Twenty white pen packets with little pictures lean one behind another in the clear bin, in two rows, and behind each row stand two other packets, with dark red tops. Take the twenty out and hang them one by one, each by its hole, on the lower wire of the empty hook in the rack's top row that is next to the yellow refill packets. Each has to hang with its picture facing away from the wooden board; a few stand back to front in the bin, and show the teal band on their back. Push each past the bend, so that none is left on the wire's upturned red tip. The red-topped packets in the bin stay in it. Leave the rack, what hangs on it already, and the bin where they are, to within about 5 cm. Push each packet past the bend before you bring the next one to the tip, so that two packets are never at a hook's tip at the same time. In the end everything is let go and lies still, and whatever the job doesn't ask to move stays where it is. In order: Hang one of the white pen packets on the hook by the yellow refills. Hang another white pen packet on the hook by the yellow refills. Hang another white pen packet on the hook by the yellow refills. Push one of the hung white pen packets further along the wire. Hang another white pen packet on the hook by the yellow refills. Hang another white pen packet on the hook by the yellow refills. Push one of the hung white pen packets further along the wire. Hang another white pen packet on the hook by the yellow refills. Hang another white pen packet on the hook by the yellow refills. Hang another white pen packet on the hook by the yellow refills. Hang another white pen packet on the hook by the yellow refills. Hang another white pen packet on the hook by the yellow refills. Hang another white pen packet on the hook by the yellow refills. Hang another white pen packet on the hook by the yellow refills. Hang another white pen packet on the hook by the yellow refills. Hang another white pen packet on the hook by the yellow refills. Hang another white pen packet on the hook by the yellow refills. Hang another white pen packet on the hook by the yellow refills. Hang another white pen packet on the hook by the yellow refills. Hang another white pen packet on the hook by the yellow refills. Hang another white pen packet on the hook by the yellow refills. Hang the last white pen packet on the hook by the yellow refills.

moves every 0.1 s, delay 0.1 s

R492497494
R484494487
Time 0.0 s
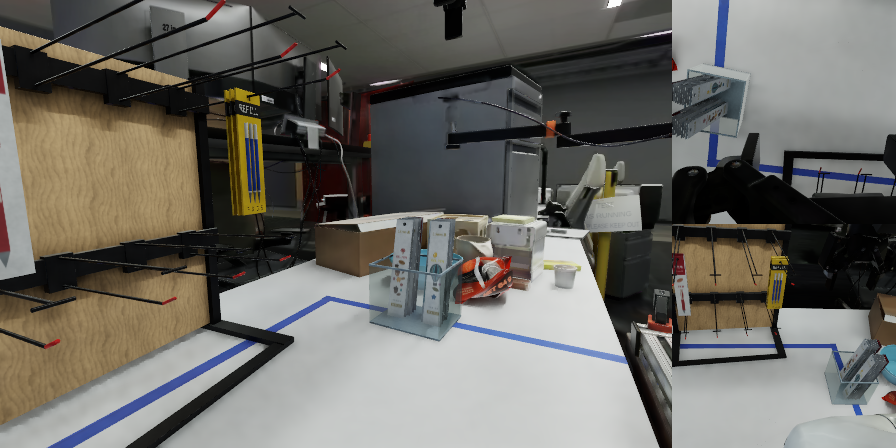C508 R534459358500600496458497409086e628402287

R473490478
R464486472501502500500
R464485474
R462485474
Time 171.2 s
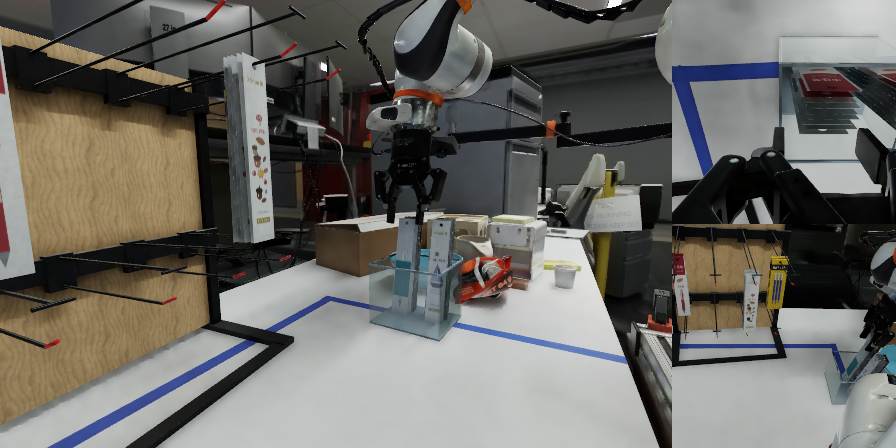C508 R531524411488598484580500440053e605399341

hold
hold
hold
hold
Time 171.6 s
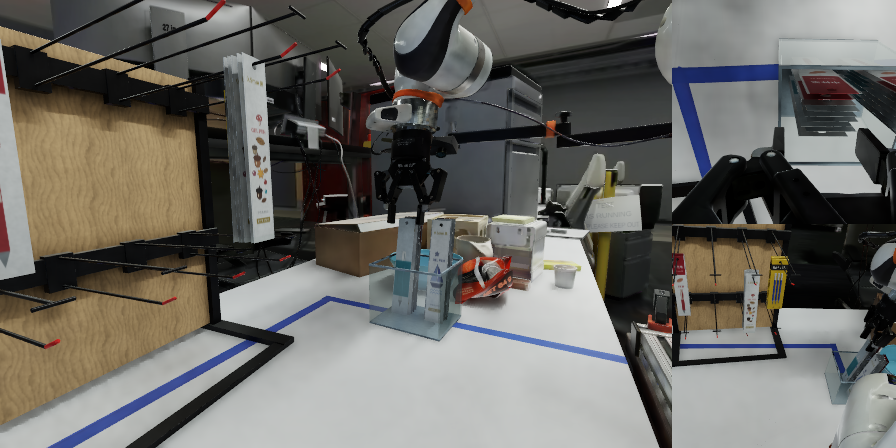C508 R532524411489598485581500441053e605399341

R500500499500500500460
R500500500500500500460
R500499500500500500460
R500499500500500500460
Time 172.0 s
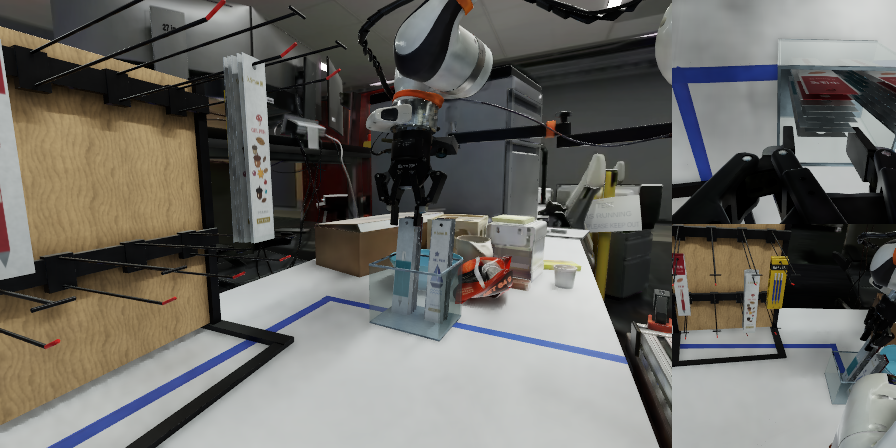C508 R532524411489598485581500441033e605399341

R500499500500500500467
R500499500500500500467
R500499500500500500467
hold
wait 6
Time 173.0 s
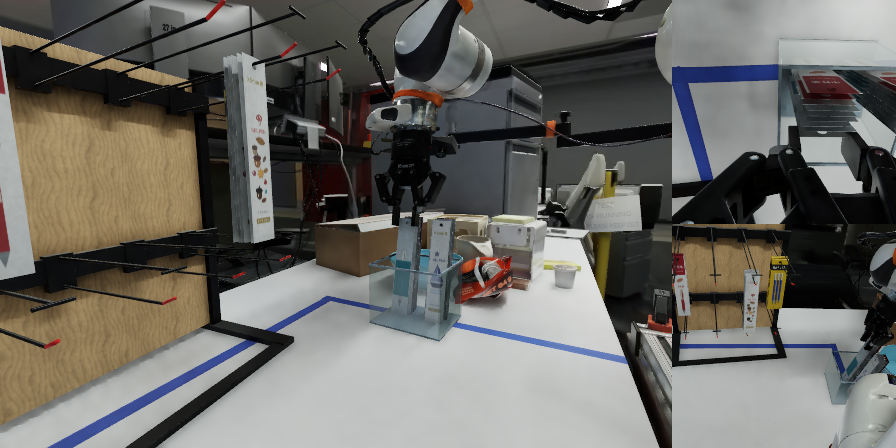C508 R532524411489598485581500441033e605399341

hold
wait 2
R500494499
R500488499
R500475498
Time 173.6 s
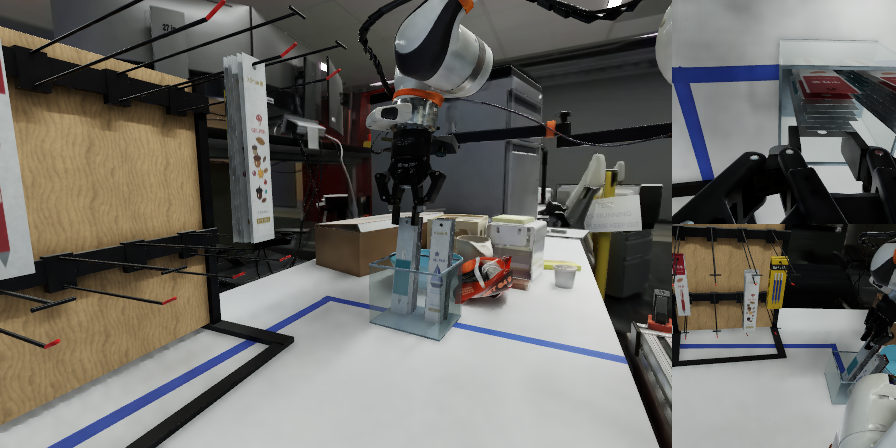C508 R531523411488598486581501441033e606399340

R501464497
R502449497
R502437499
R502430497497502500490
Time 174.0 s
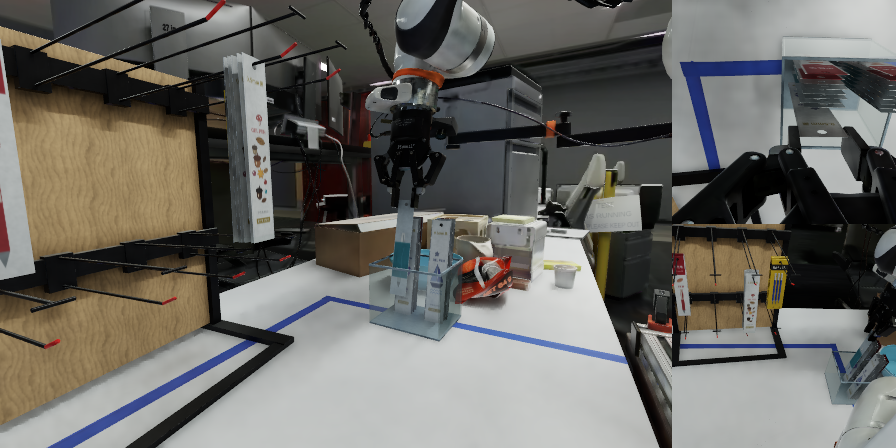C508 R531511412489599488581501441033e609398335

R503428494497503500490
R505437484498510500490
R506446474499517499490
R507461462499521498490
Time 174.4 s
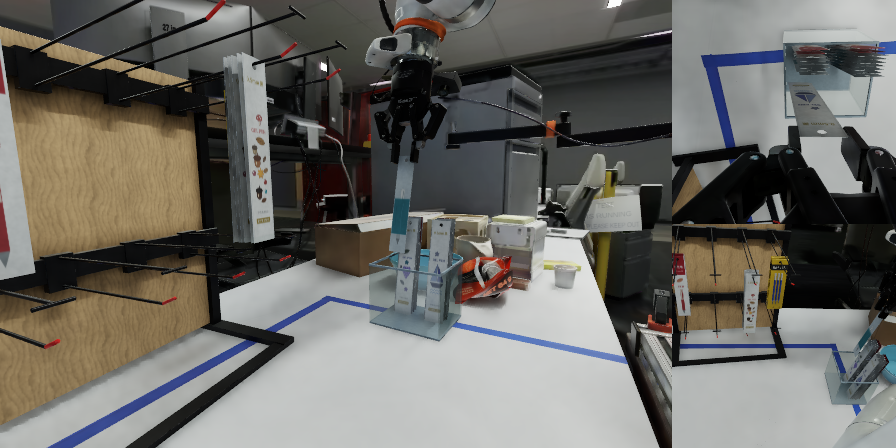C508 R532490411488599490575502434033e617397329

R507473452499522497490
R506488457498516497490
R506496453498516497490
R506500450497518497490
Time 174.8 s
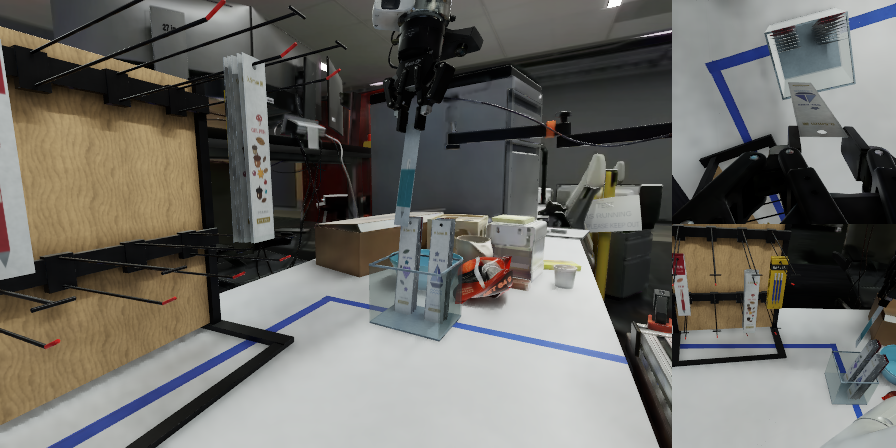C508 R533480402487599495559503420033e626399321

R506504456497515497490
R505503453497516497490
R505503450497518496490
R504505456497514496490
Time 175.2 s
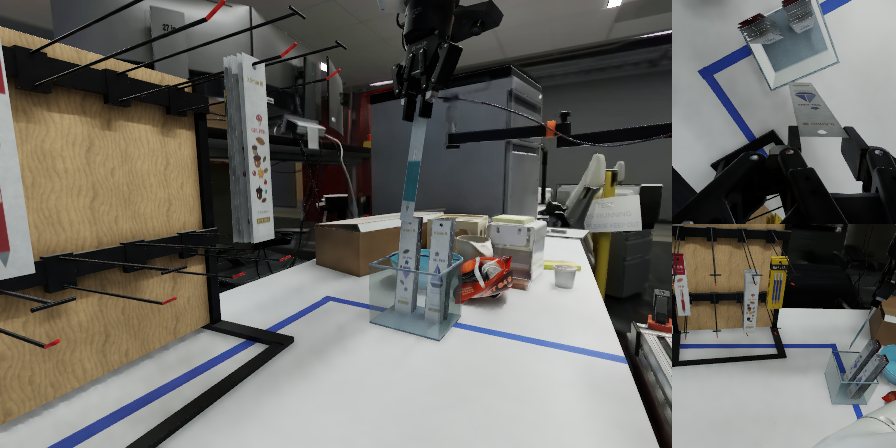C508 R533477393487599497545503411033e631401315

R501504453498515496490
R499504451497518496490
R500506458497514496490
R496505455496516496490
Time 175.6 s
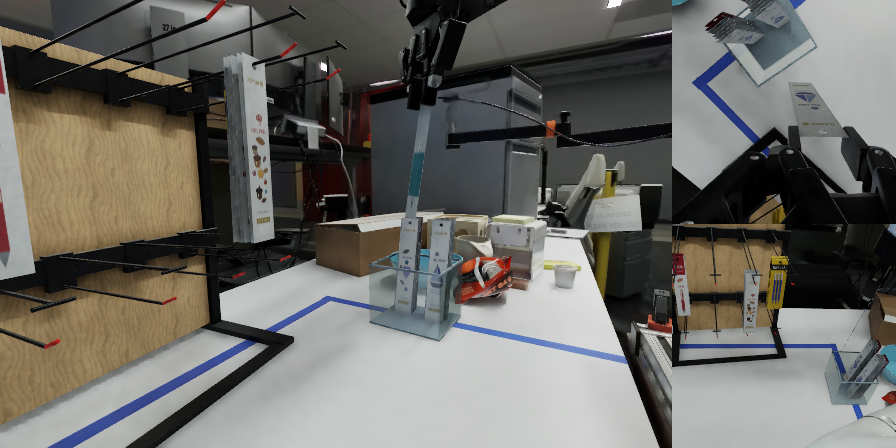C508 R532474381488599502526505404033e635403308

R493505451495518496490
R494507457495515496490
R490506455494516496490
R487506453494518496490
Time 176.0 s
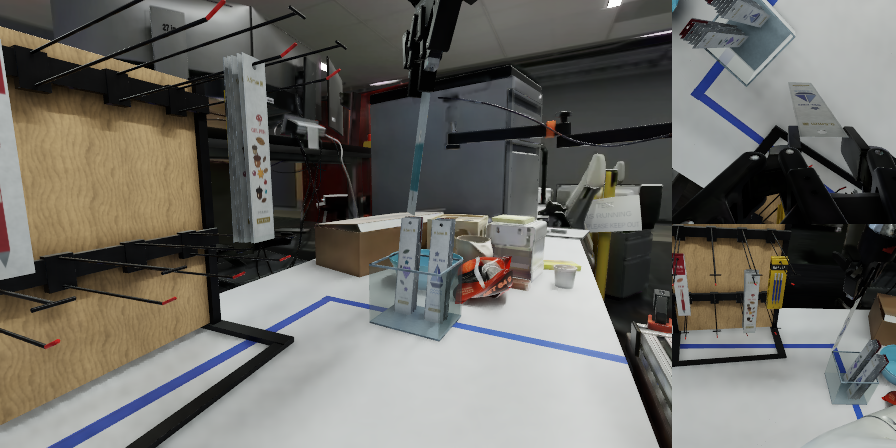C508 R529472373490599504511506401033e637404304

R489508460494515496490
R486508458494516495490
R484508456493518495490
R487509463493515495490
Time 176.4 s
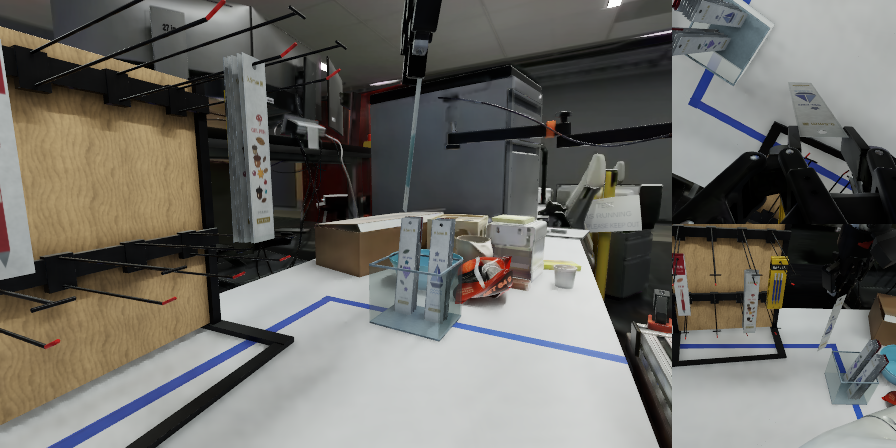C508 R524470363491599506493505400033e636403302

R484509461493516494490
R481508460493519494490
R484508466493515494490
R481506463493516493490
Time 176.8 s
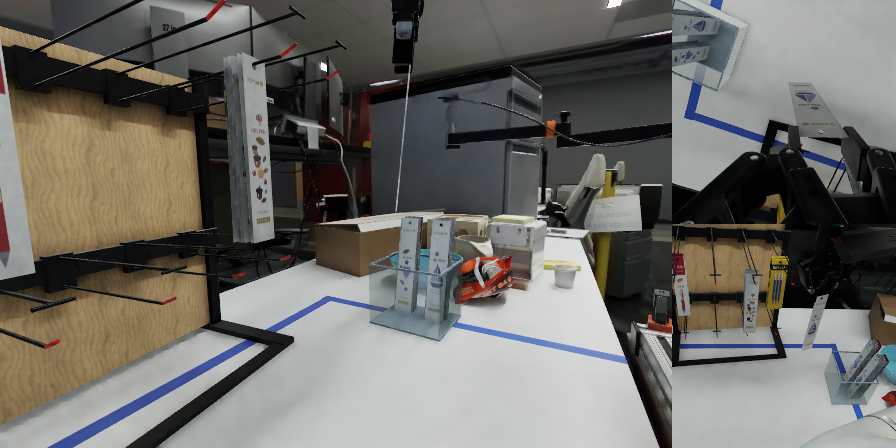C508 R518470352493599507473504404033e633402300

R479505461492519493490
R482506466492515493490
R480507463492511493490
R480508462493508494490
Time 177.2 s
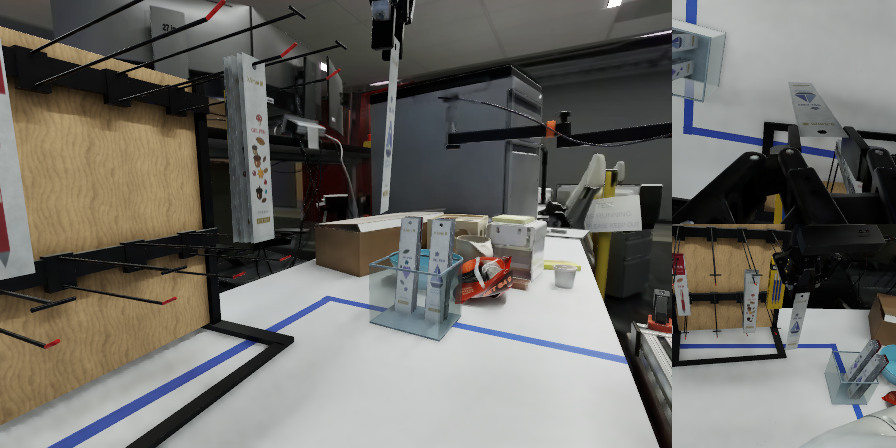C508 R512469344494600506458503409033e629400299

R480508460493506494490e473488501
R485508466493504494490e476490501
R484509472493502494490
R484510478493500494490
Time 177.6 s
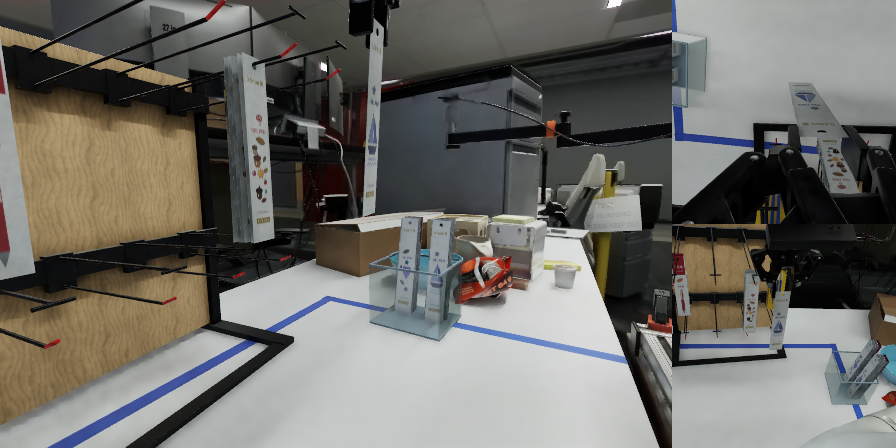C508 R507468336495600506453503412033e626398298

R483510482493500495490
R483511483493500495490
R484511484493500495490
R485511485494499496490
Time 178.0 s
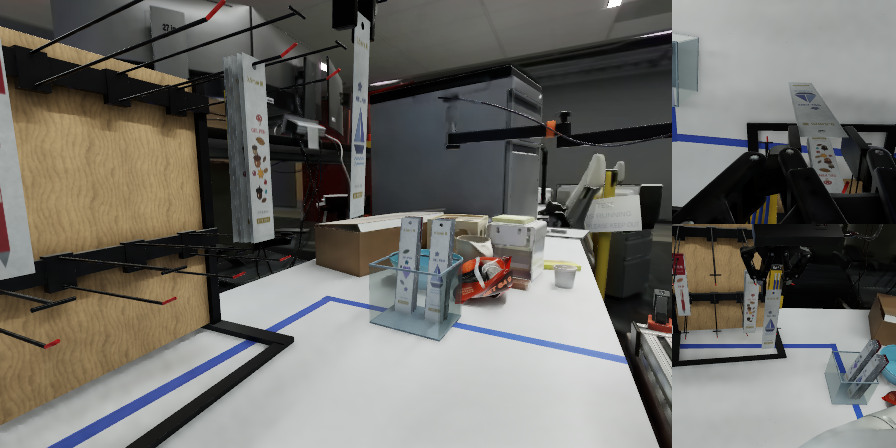C508 R503468334496600505453503412033e622397298

R486511485494499496490
R486511485494499496490
R486511484494499496490
R487511485494499497490
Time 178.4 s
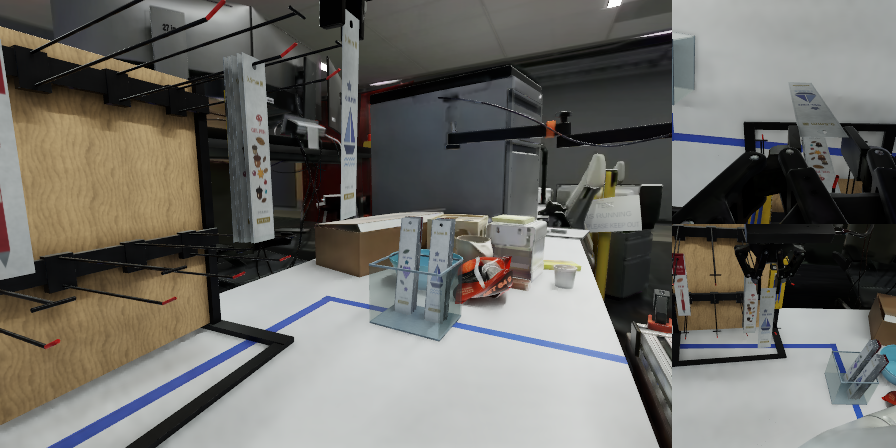C508 R501468332497600506453504412033e620396299

R490511487494499497490
R492511488494499497490
R493511488494499497490
R493511488494499497490
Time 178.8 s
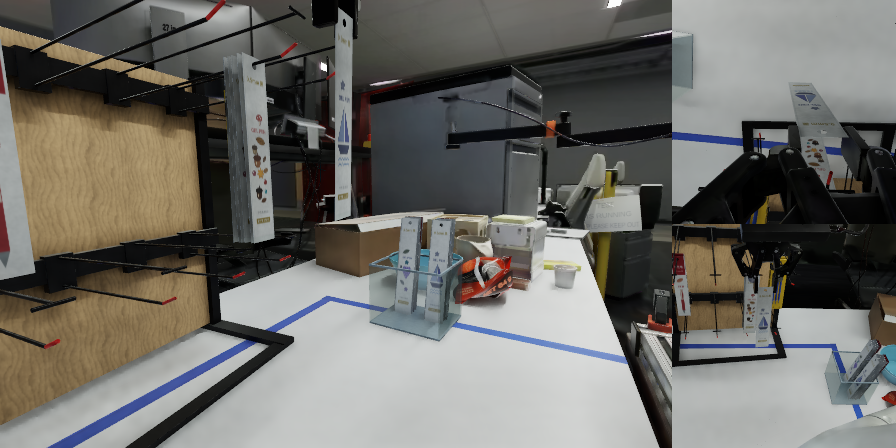C508 R500468332497600506453504412033e618395299

R494511488494499497490
R494510491495499497490
R496507494496499498490
R498503497
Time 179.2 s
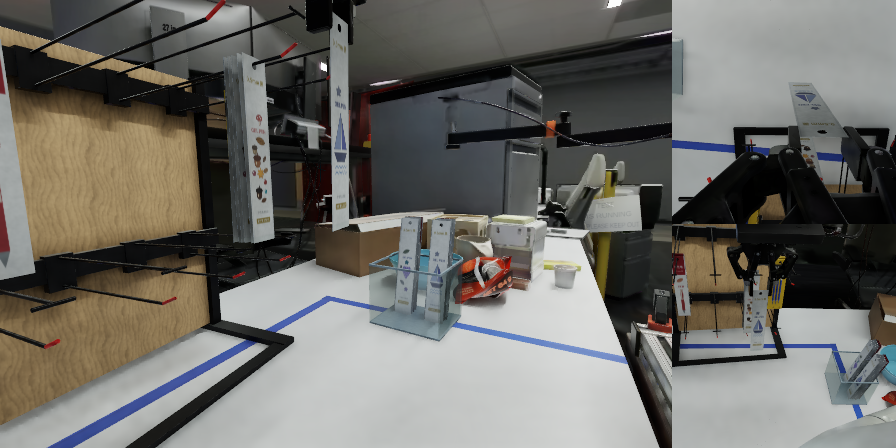C508 R498471329500600501453501412033e616395300

hold
R502498500
R503498501
R504498501
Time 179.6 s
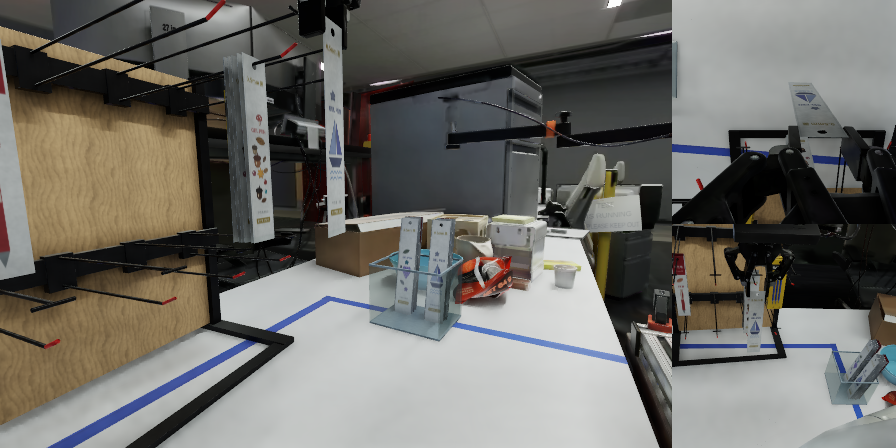C508 R497472329500600500453500412033e614394301

R504499500
R504499500
R504499499
R504500499
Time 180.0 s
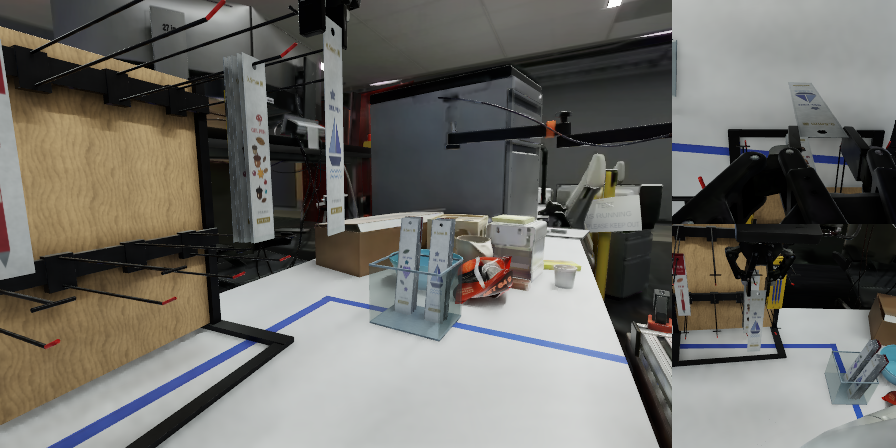C508 R497471329500600500454500411033e614394301

R504500499
R503501499
R502502500
R501502500
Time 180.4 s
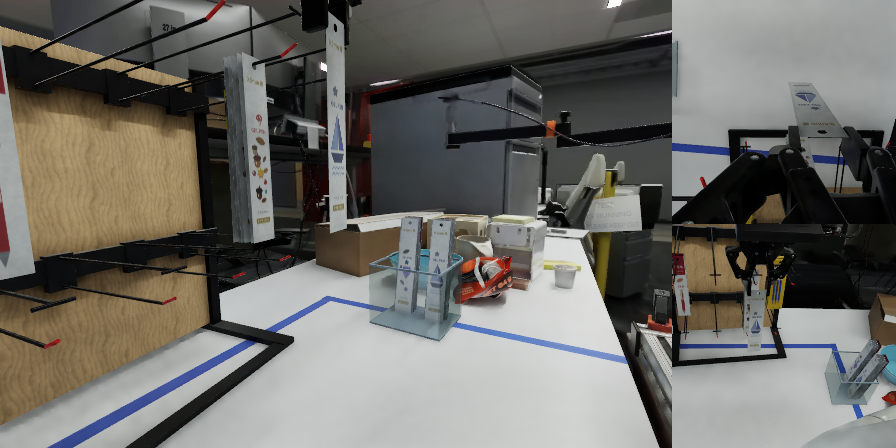C508 R498471329500600500454500411033e615394301

R501502500
R501502500
hold
hold
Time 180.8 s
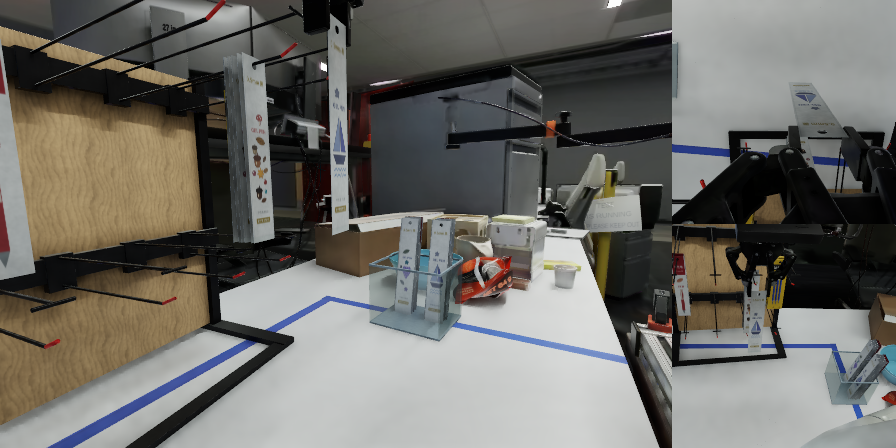C508 R498471329500600500454500411033e615394301

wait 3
R496500502
R493501503
R490501505
R487501506
R485501508
R482501509
R479500510
R478499511
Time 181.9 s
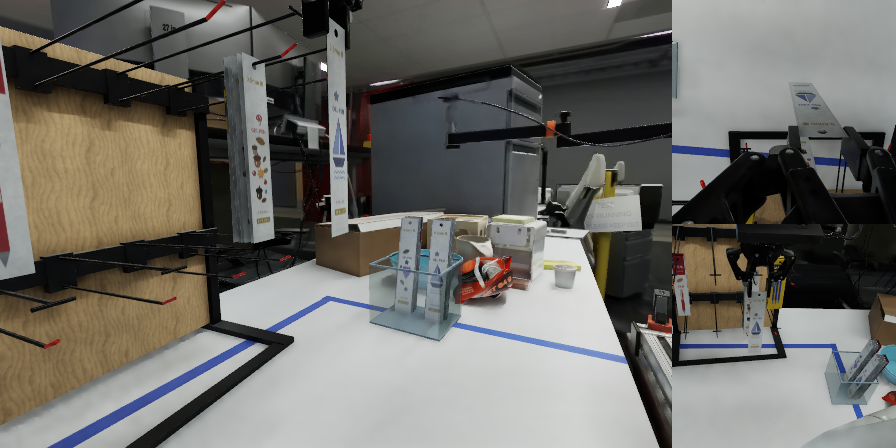C508 R498472330500600499454500411033e614394301

R477499511
R477499511
R477499512
R478499512
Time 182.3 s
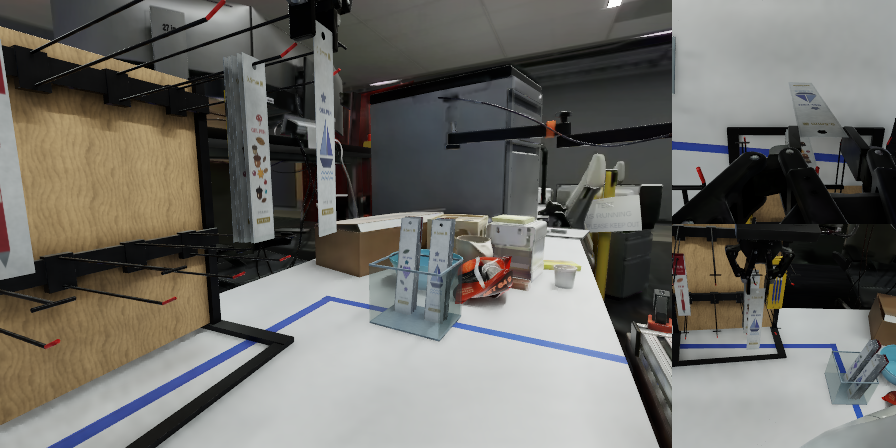C508 R495472331500600499454499411033e611393302

R480499511
R481499511
R481499512
R482499511
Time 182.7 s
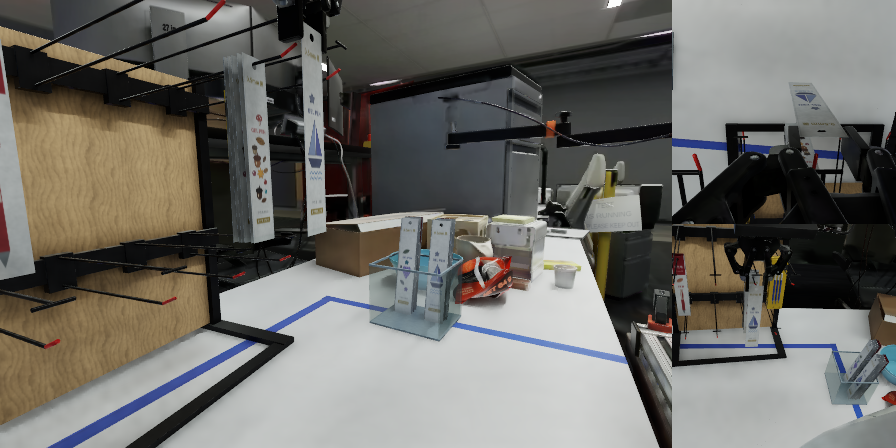C508 R492472331500600499454499411033e609393303

R484499511
R486500510
R487500510
R488500509
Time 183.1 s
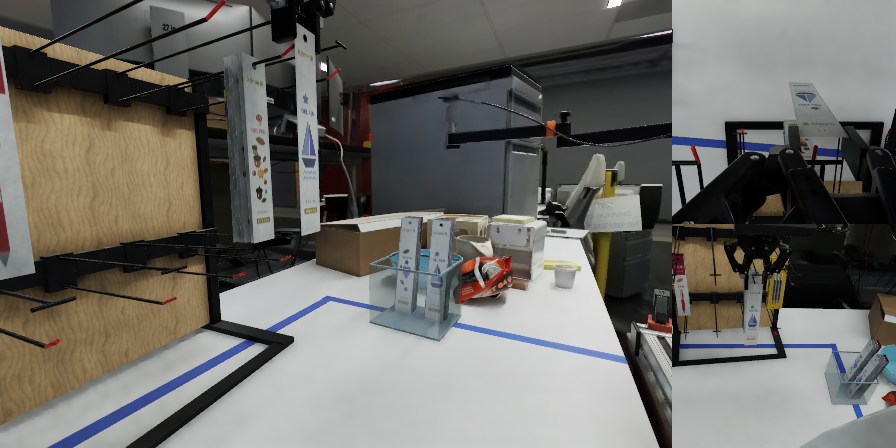C508 R491472332500600499454499411033e607392304

R490500508
R493500506
R496500504
R498499502
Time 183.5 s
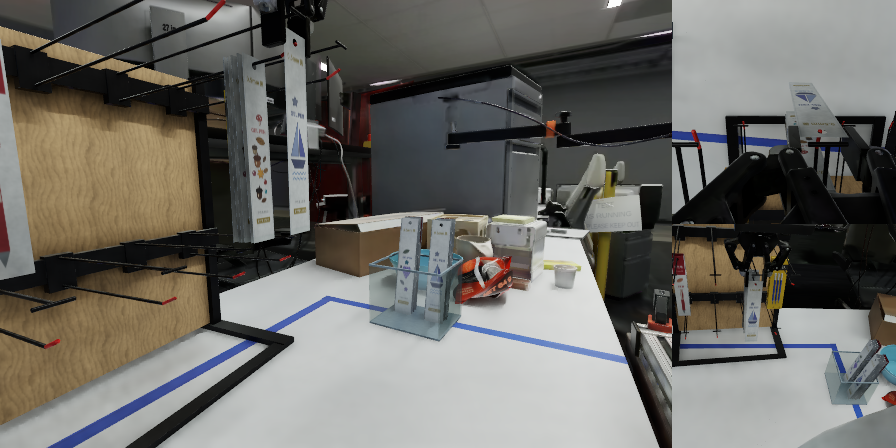C508 R488472334500600499453499411033e604392304

hold
R501498500
R502498499
R502498499
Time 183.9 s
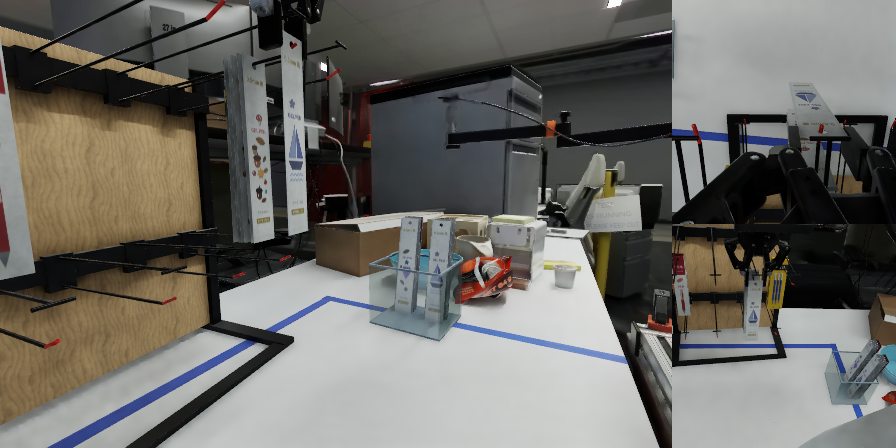C508 R488472335500600500454500411033e603392304

R502498499
R502498499
R502498499
R502498499
R502498499
R496502502
R490507506
R481507510
R472507515
R467507517
R464505518
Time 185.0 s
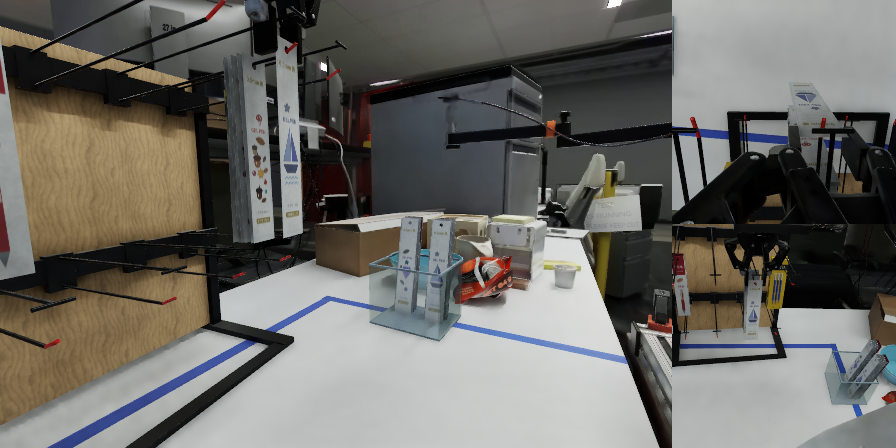C508 R485473336500600500453500412033e601391305

R469503515
R478503511
R486502507
R491502505
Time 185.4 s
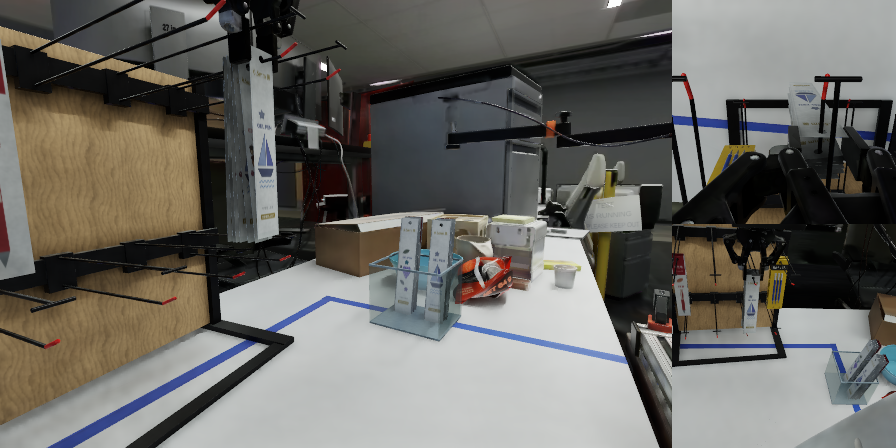C508 R479473339499600500453500412033e595391307

R493502504500499499520
R494502503500499499520
R495502503500499499520
R497503502500500499514
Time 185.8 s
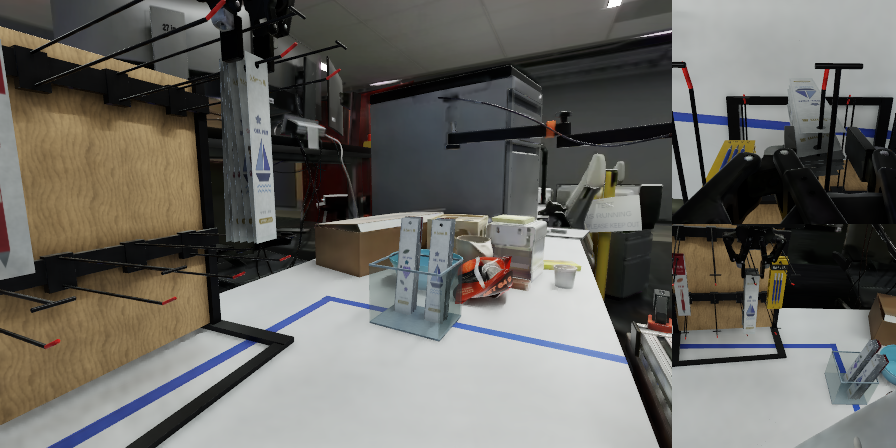C508 R477472340499600501453500411047e594391307

R500506500499500499505
R502506499
R512504494
R521501488
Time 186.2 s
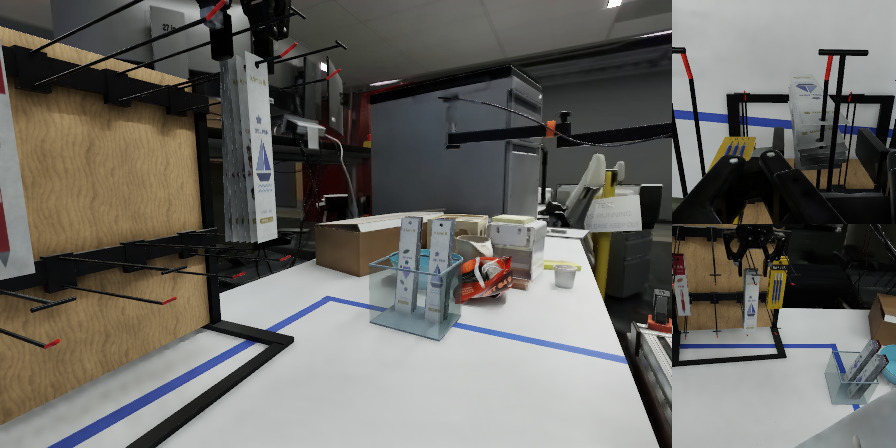C508 R477474341500600500453500411053e593391308

R535500481
R547499474
R550497473
R555497471499502500500
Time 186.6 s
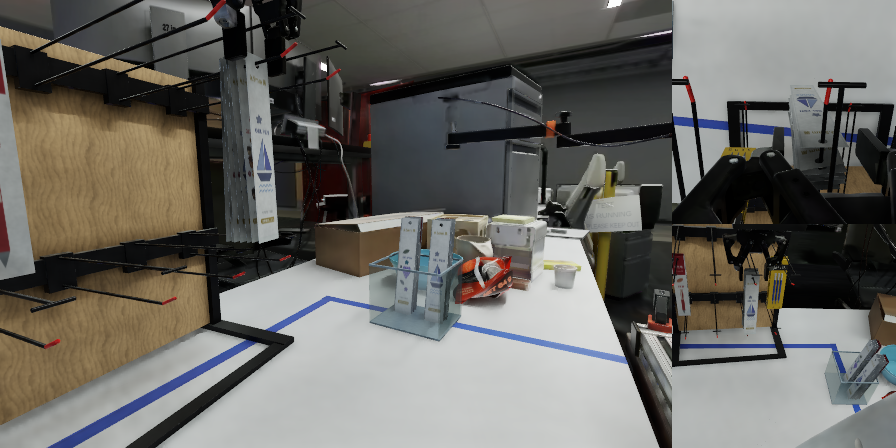C508 R482474338500600500454501411053e597391306

R558498471499505500500
R559500470499507500500
R561503473498513500500
R562506477498518500500
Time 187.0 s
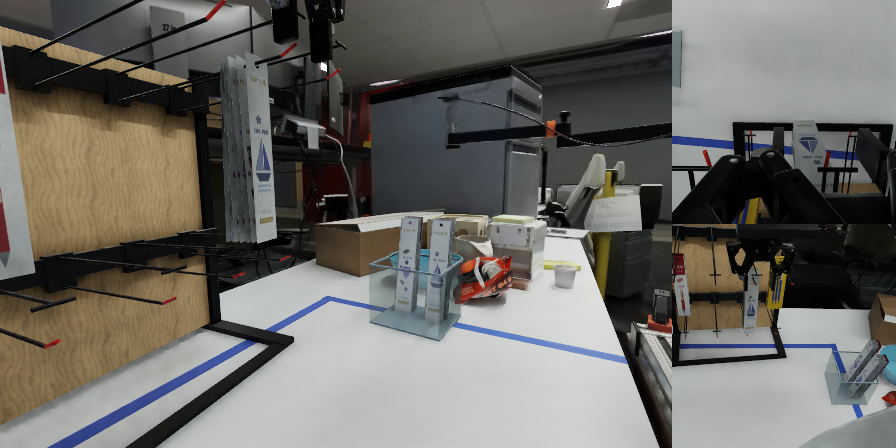C508 R495472333501600501453501412053e610393303

R556507482498519500500
R555510490498521500500
R556512496497523499500
R550512499497521499500
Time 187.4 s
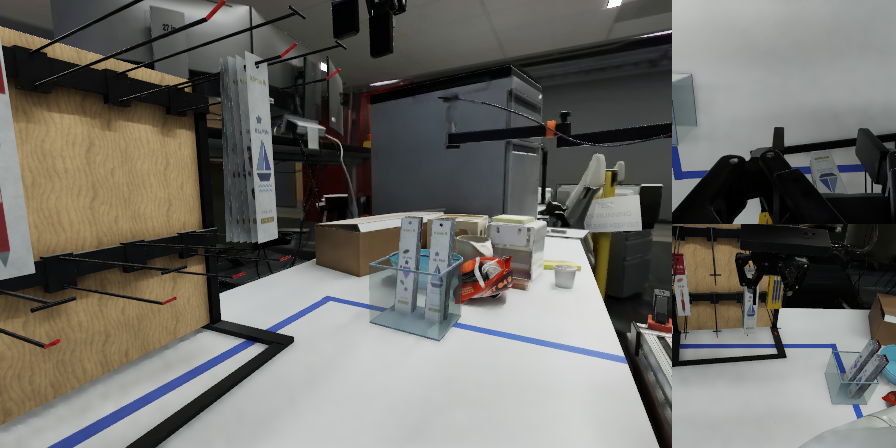C508 R510474331503600500437502422053e623397297

R549514505497522500500
R548516510497523500500
R544516509497521500500
R543517514497522500500
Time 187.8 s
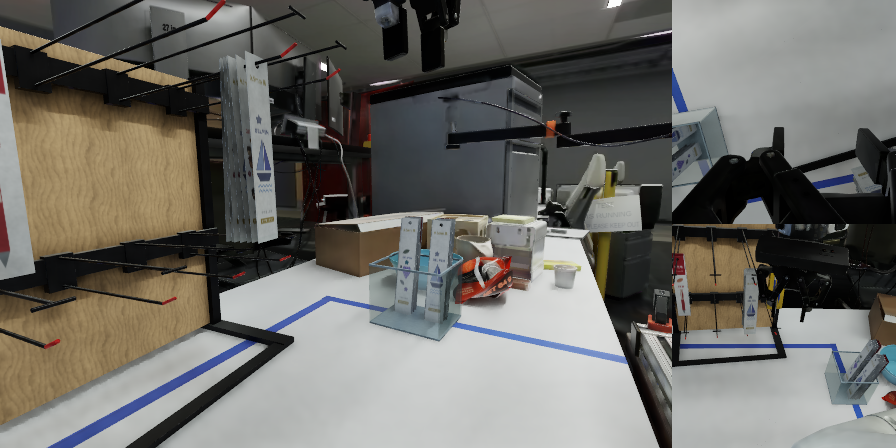C508 R521477335504600498424501436053e629401292

R541518517497523500500
R537517517497521500500
R536518522497522499500
R534519526498523499500
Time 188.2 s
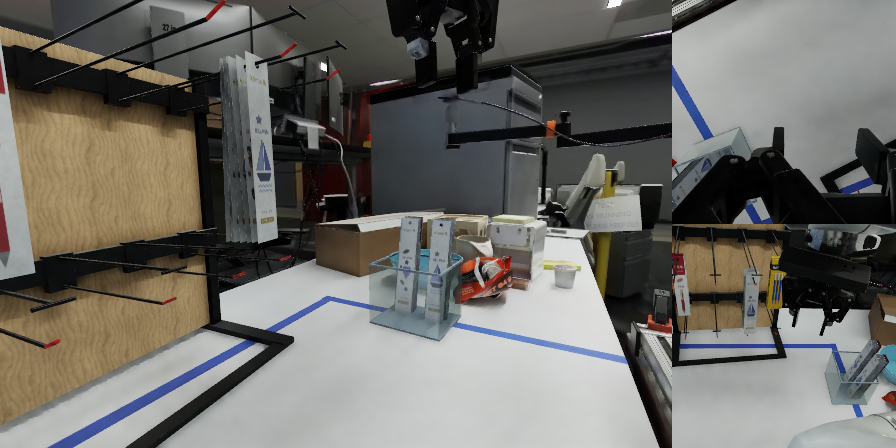C508 R529480341503600494414500449053e632404288

R530518524499521499500
R526519528499521499500
R522519532499522500500
R517519531499521500500
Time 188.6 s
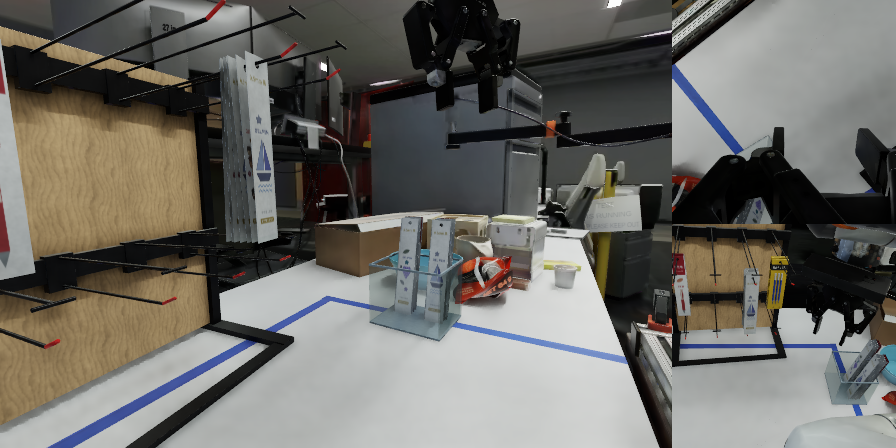C508 R538484351503599490405500469053e630403285

R513520535499522500500
R510522538499523499500
R508520534499521499500
R506519537498521499500
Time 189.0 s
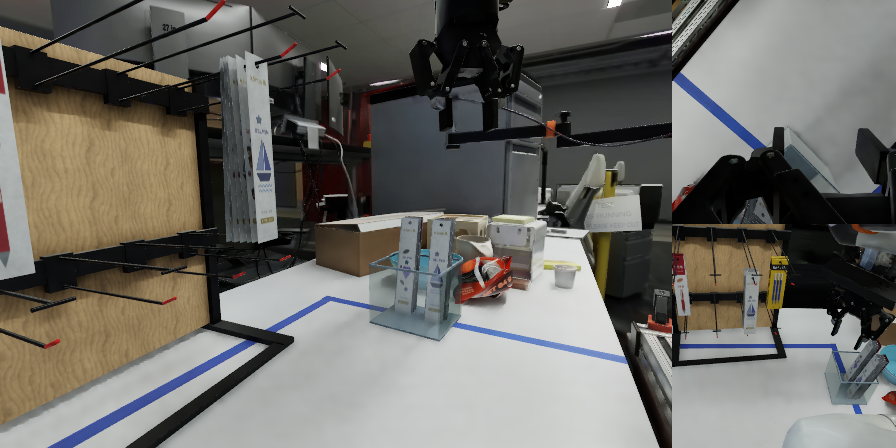C508 R542489362500599488401499488053e625401286

R503517541498522499500
R502514538498521499500
R500515541498522499500
R499516543497523499500
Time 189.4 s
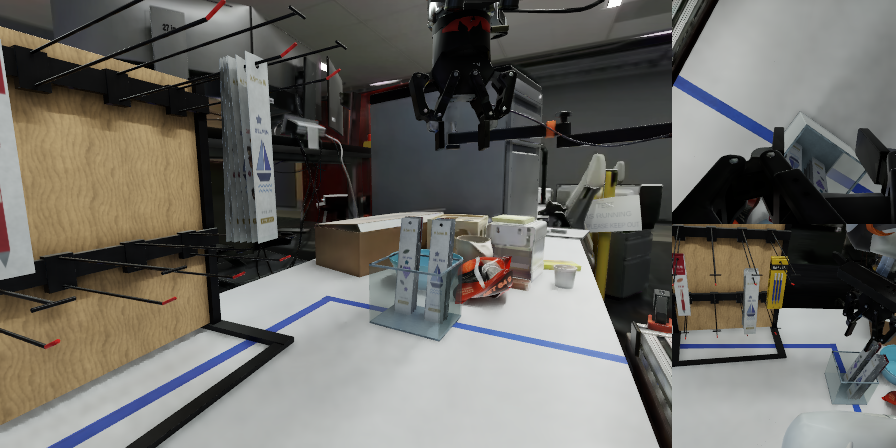C508 R543494373498599487400499507053e617397291

R498514538497521500500
R497517538497522500500
R495520539496523501500
R495519534496521501500
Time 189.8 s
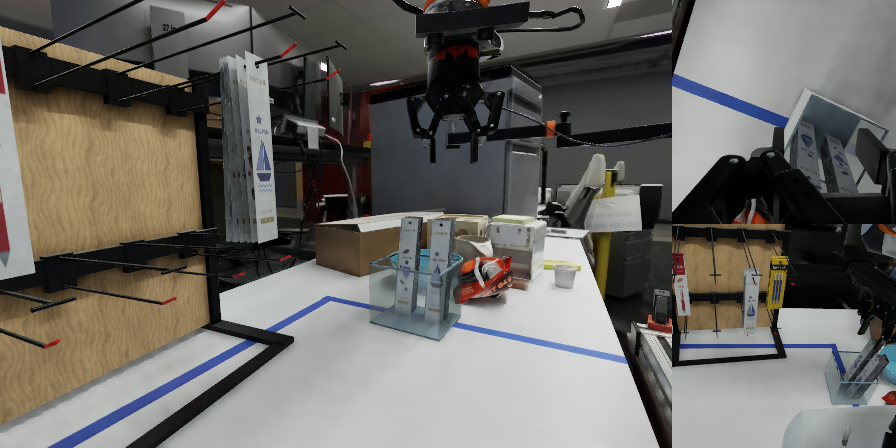C508 R544498385496599486403500526053e609393299

R496525532496522502500
R496528530497522502500
R497529526497522502500
R498528519497518501500
